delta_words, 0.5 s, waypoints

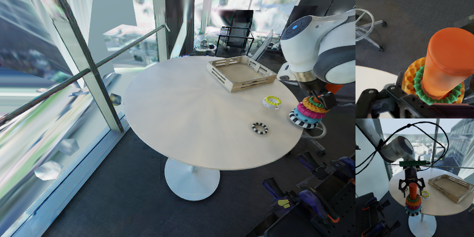R 558 348 433, 71 71 -2, -2 0 -100, 88. Camera 461, 0 72 69, 100 -1 0

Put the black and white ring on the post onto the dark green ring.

R left 71 up 7 near 8 tipaway 0 close 1
